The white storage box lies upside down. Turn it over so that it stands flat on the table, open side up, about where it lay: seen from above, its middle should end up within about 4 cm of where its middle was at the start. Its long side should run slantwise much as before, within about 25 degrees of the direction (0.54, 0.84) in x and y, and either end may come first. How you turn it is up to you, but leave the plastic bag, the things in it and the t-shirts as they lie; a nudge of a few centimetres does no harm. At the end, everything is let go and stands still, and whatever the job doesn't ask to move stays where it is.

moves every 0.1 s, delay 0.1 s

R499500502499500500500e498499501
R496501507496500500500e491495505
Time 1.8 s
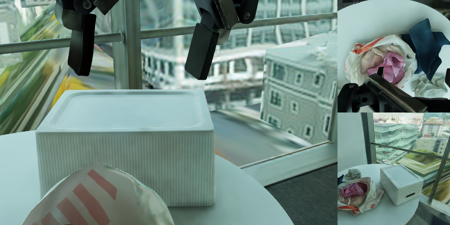C523 R499524314478598500416481449083e624452266

R491502515491500501500e481489511
R484503527485500502500e468483519
R477504542480500504500e454478529
R471505559477501506500e442475541
R469509576475502509500e433475554
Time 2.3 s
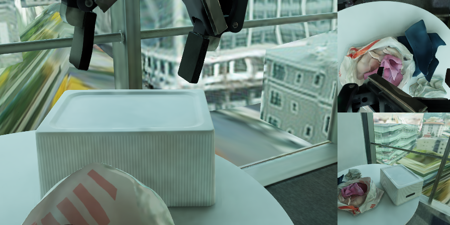C523 R497526321475596488416472453083e618449271

R470514594474504512500e428478567
R475520612475506515500e426485579
R486529629477509518500e429493589
R490522596484507514500e447499570
R502529605487509515500e453507575
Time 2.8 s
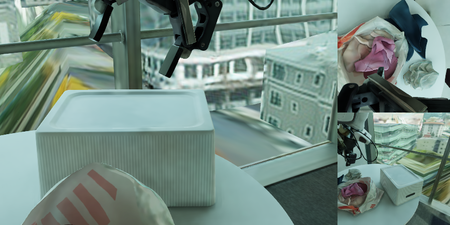C523 R493534357455583466421446472083e598443292

R515536616490512517500e459515580
R536546637493516519500e463524589
R532538606496511514500e472521570
R547548610499512513500e478529575
R559555610502514513500e485536576
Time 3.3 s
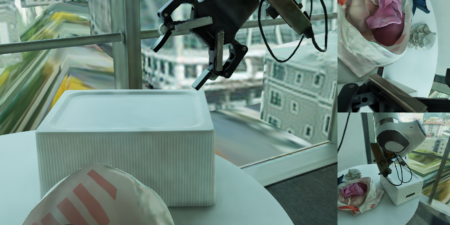C523 R506550399434569470430429492083e586448319

R544539583502511510500e490529558
R563549587505512509500e495535561
R575554586507513508500e500540561
R589560587510514507500e504545562
R567545563507509505500e504536547
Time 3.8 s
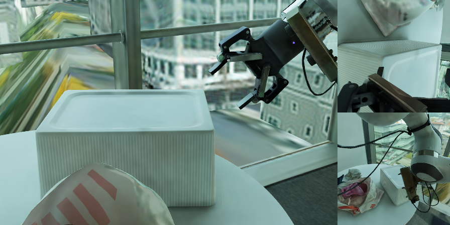C523 R532570430423563489436423500083e585458339

R565543553507508503500e506536543
R557537545507506502500e506533536
R552531540507506501500e506530530
R540523530506504501500e506524523
R522512520504501502500e504516515
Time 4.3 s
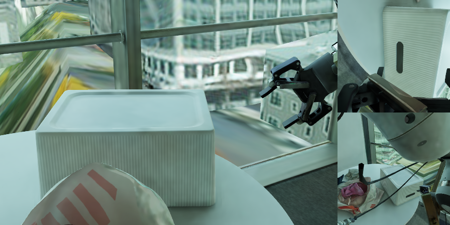C523 R560587447422563504437422502083e588469353

R507503512503499502500
R499497508
R497495507
R498495505
R498495505
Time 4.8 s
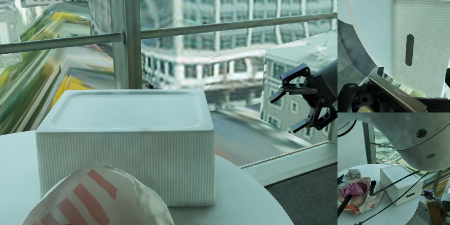C523 R564590450422563507437422501083e589473356

R499497504
R500499503
hold
hold
hold
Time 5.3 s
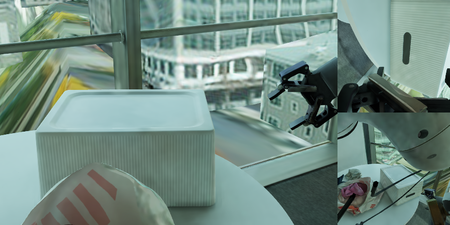C523 R563589451421561506438421499083e589473357

hold
hold
hold
R489509501499501500485
R478519502499501500485
R468529503499500500488
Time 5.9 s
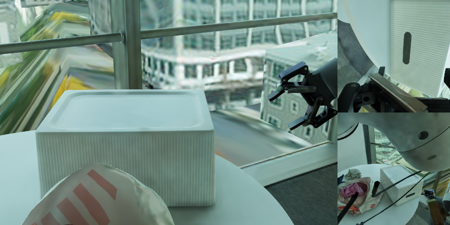C523 R563589451421561507439421500076e588474357

R473527503
R473531506
R473533509501501497500
R472533511502501497500
R477528510502501497500
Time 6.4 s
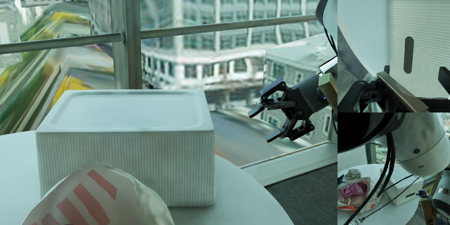C523 R552598451420560505440420500068e584479361

R479526509
R482522508
R484519508
R486517507
R488515506
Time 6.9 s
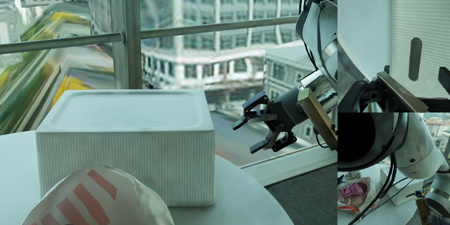C523 R544606453420560505440420499068e581485363

R490514506
R491512505
R491512505
R491511505
R492511505
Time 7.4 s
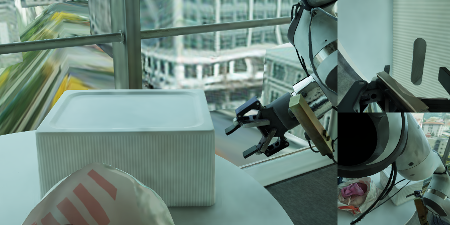C523 R541610454420560505440420499068e580488364

R494509504
R496507504
R498505503
R498504503
R499504503
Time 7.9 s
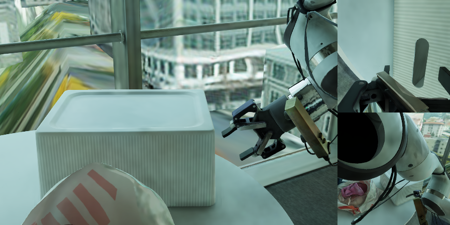C523 R539611454420560505440420499068e579489365

R499504503
R498503502
R499502501
hold
hold
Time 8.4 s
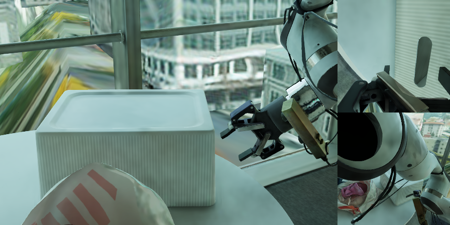C523 R539612455422562506438421499068e579489365

hold
hold
hold
R497502499499500501464
R494505500499500501464
R491507500499500501467
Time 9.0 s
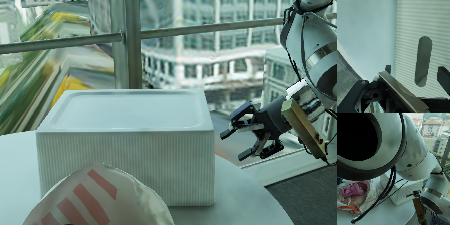C523 R539612455422562506438422499061e579489365

R489510500499500500475
R487511502500500500484
R486512503500500500492
R486513503
R486514503
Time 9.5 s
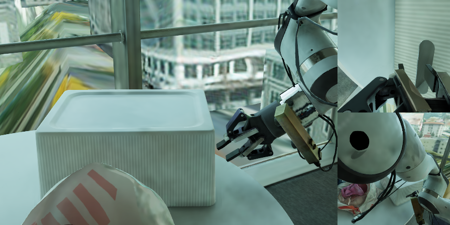C523 R535615455421561506439421500031e578491366

R487513503
R488512504
R489510504
R489509504
R489509504
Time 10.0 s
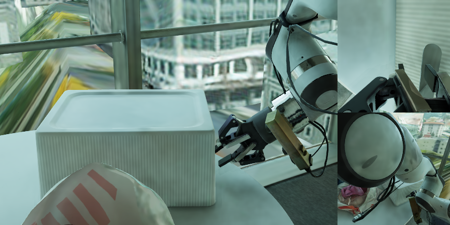C523 R531619455421561506439421500031e576494367

R489510503
R493514503500500495500
R497518503500500491500
R504514505500498490500
R511512507500497489500
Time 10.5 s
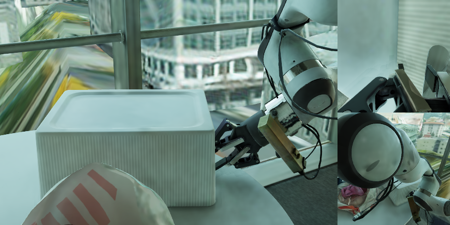C523 R528621456423563507437423499032e574496367

R523510510499495488500
R532509514499495488500
R539509517499494489500
R541510518499494492500
R538510515498494494500
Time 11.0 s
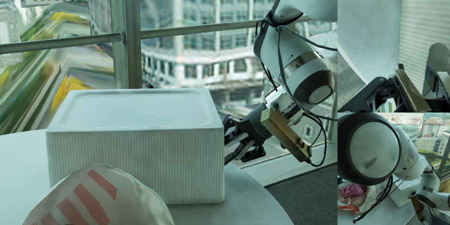C523 R534621460429570505430429495032e574497367

R535511513497494496500
R520508504496496501500
R505506497496498504500
R498506493496499505500
R494507492497499505500
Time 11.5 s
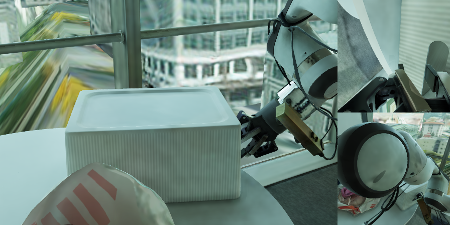C523 R541621464428570503430429493032e577500369

R496510493497499504500
R499512495498498503500
R506510499498497500500
R512510502499496497500
R522509507500494494500
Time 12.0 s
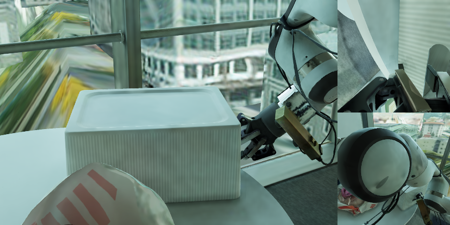C523 R540622463426567502433426495032e578501370

R531508511500493492500
R539508514499493492500
R542509515498493494500
R540508513497493495500
R537508512497494496500
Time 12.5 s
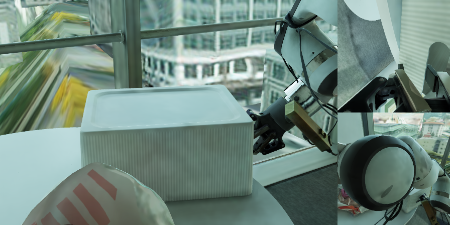C523 R548621467430571500429430489032e581504371

R527500504496496504510
R519491496494498512510
R512494491495501517517
R506497491498504520509
R501499493500503515508
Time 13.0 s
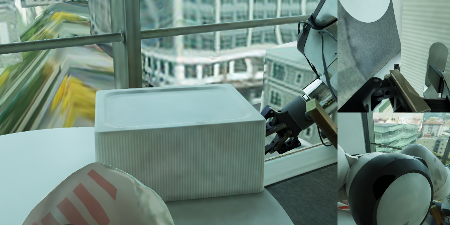C523 R557620469423564499436423491046e588508373

R498502490500503515510
R495502488500504516509
R494500489500503513509
R497501488501504514500
R499500488501504516500
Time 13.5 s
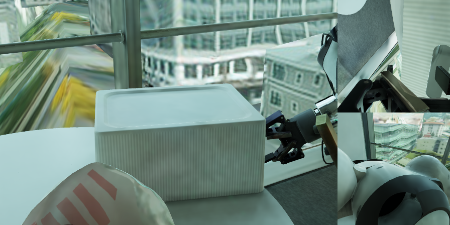C523 R557622468414550506450414494060e594511374

R499498489501503514500
R500498490501501510500
R499496492500500506500
R497494493500499504500
R496494493500498503500
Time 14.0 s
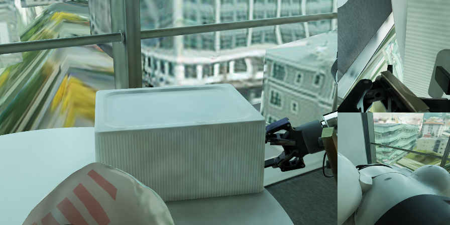C523 R558623467409540511459409495060e598513375

R497494493500498503500
R499495494
R500497496
R501498497
R501498498
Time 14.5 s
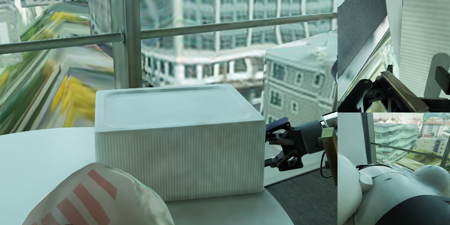C523 R556622465408538510461408494060e598513375

R501498499
hold
hold
hold
hold
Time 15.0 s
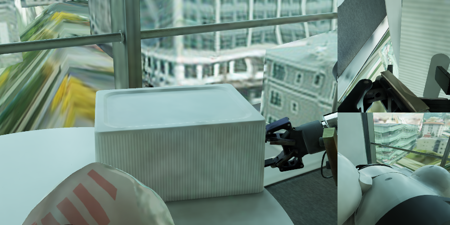C523 R557622465408538510462408494060e598513375

hold
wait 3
R496503501500500501500
R492504502499500503500
R487505502499500507500
R482508502498500510500
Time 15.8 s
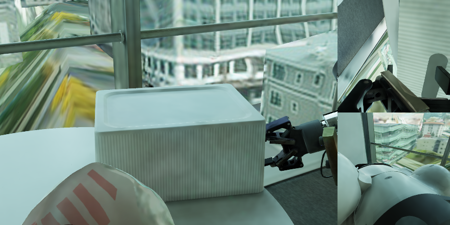C523 R556621465407536510463407494060e599513374

R481511503497500512500
R480511505498500513500
R481511508498499510500
R482509509499499507500
R488499509499499504493
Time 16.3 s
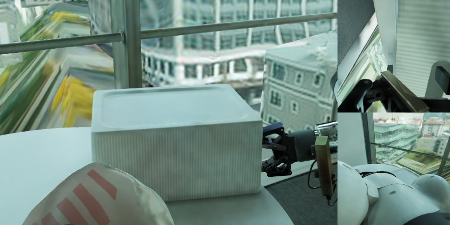C523 R549623464404526509474404496060e599518375

R493489508499500503493
R496478507499500502494
R497467506498501503500
R494450505498502507500
R492438503497503510500
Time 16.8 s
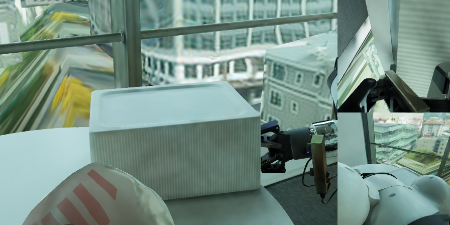C523 R547619465403523509476403495052e599518375

R490430501496503513500
R488428498495504515500
R485428496494505517495
R484430495494505518495
R481432494494506519491
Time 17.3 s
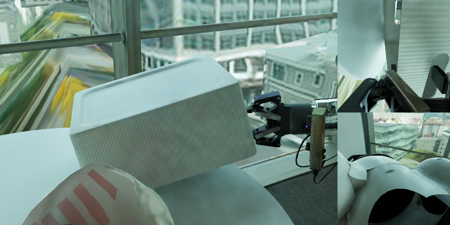C523 R543597466401509513491400496049e600507373

R479435494493507520495
R477438494492509521488
R475441493491509523492
R477448494491509523488
R479455495490509524494
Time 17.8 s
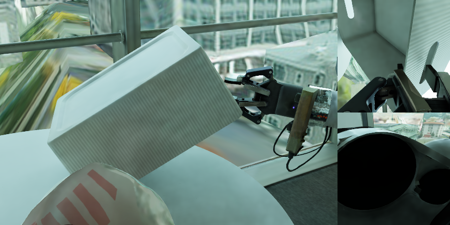C523 R534576465404484523516401501033e601497370

R482461496490509524492
R483464498490509524500
R486469500490508524494
R489472501490507524500
R494478502491505525494
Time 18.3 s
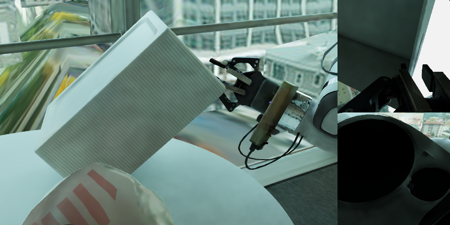C523 R525563464415461536544411506022e601495370

R499482504491503526500
R500488505493502520500
R501493507496501514500
R501495507497500509500
R500495507498499506500
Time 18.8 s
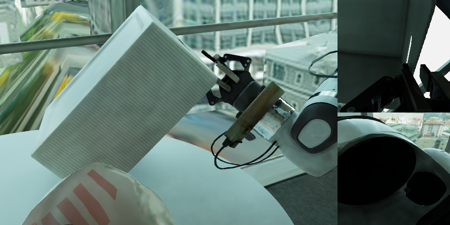C523 R521558462427446542563423509018e601497371

R498495507498499504494
R497495507498499504494
R495495507498499503495
R497497507498499503488
R498499507498499502488
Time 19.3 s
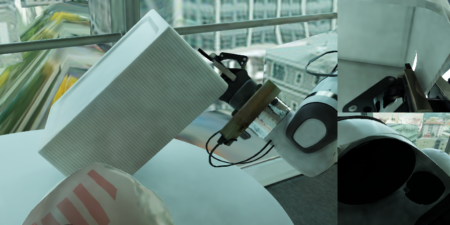C523 R519556462429444542565424509012e601498371

R499500507498499502489
R501501507498499502494
R502503508498499501494
R503503508498499501494
R503504508
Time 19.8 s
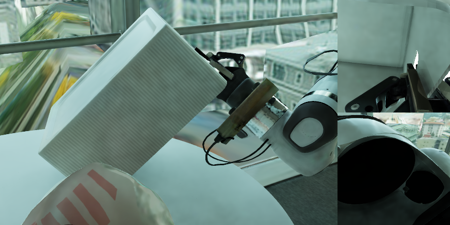C523 R518555462429443542566425510005e601498371

R503504507
R502504506
R501504505
R500504503
R499503502
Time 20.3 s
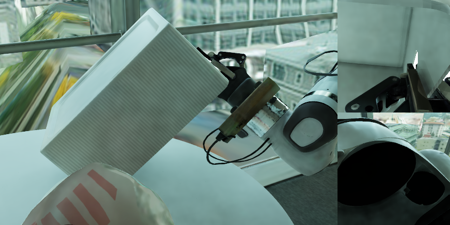C523 R519555464430443542567426512005e601498371

R499503501
R498502500
R498502499
R498502499
R498502499
R498502499
R498502499
R498502499
R498502499
R493480498502501493495
R487457497502501488495
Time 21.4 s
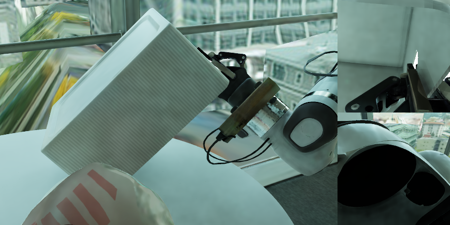C523 R519555464430443542567426511005e601497370

R480437496503500481495
R476420493503500476495
R485432489502500482495
R485436483502500482495
R484442480502500482495
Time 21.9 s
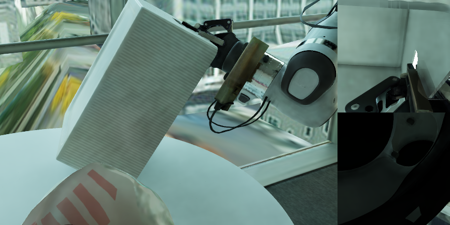C523 R511540467418460541547412507005e597481363

R478447478503500481494
R471447476504499479494
R467451473505498479494
R465454471506497479494
R464458472506497479494
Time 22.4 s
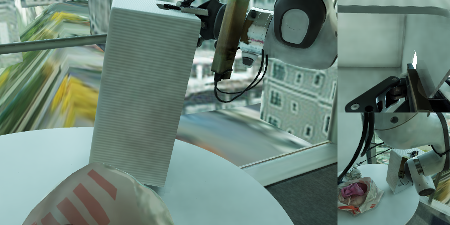C523 R501532465411487543516401504005e591465350

R464461473506497479494
R462463475506498479494
R461464478506498479494
R459466481506498480494
R457468482505498480495
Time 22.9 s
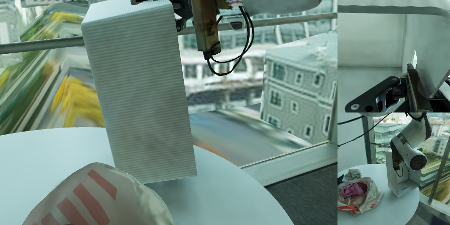C523 R487528459411517543480402498005e583458339

R456473484505498480495
R455477485505499480495
R455485486506499480495
R454492488506499480495
R454503490505499480495
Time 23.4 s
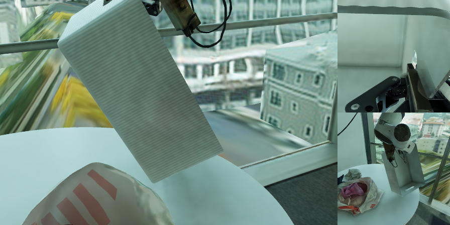C523 R473527453421543545449415491005e575457334

R454511493505499480495
R466508497503500487495
R468512498503500486495
R470515498504500484495
R477510500503500487495
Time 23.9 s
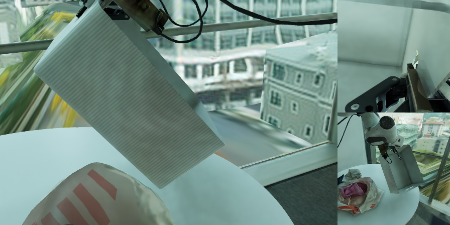C523 R460535449434559547428431487005e563462334

R475515498503500486495
R474521497503500485495
R478521499502500485495
R479529499502500485495
R481534500501500484495
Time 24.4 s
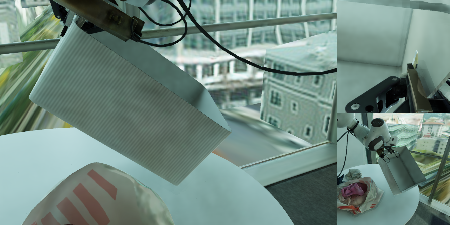C523 R451544447447568550416448484005e551468330

R483539502501500483495
R488528505500500487495
R490530506501501487495
R492533507501501486495
R492539506501501484495
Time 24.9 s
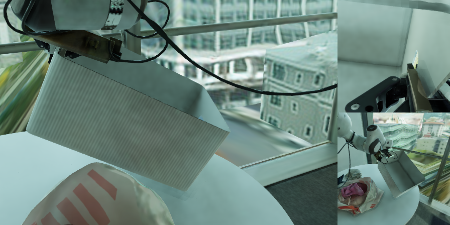C523 R444557446459575552409462482005e539477327

R494531506500501487495
R495534507500501487495
R496537508501501486495
R498541509501502484495
R501531509501502487495
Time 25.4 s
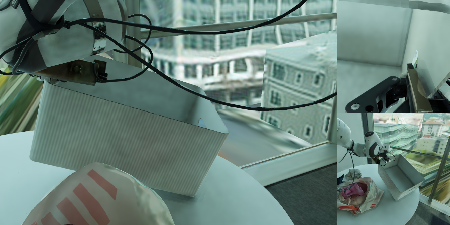C523 R440571445469579553405476480005e531488326

R501533509501502487495
R502538509501503487495
R504543510501503485495
R505545511501504485495
R506540512501504487495
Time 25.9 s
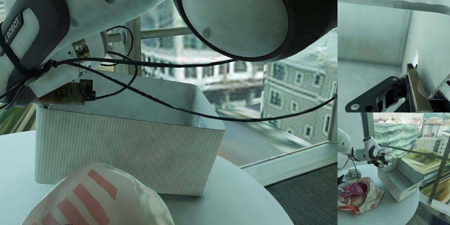C523 R437583444479582554403490478005e526499325

R508535513501505489495
R510528513501505491495
R511523513501505492495
R512519513500505493495
R513516514500505493495
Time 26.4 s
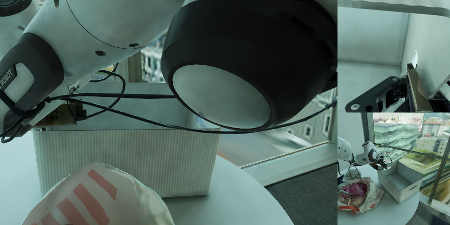C523 R434594443487582555403500478005e523510327

R514514514500505494495
R515514515500505494495
R516514515500506494495
R516512515500506494495
R517509515500506495495
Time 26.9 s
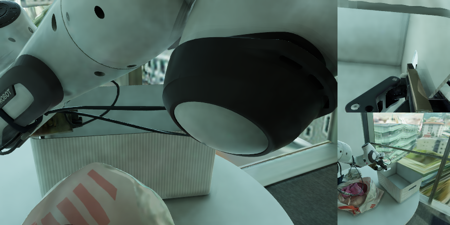C523 R433598443490582556403504477005e523515328

R517507515500506496495
R518504515499506497495
R518504514499505497495
R518504514499505497495
R518504514499505497495
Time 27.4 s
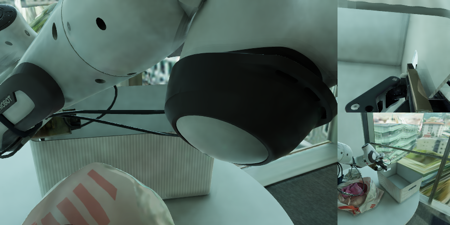C523 R433599443492582556403505478005e523518329

R517504512499505497495
R512504508499504498495
R506504502
R501503498
R499503496
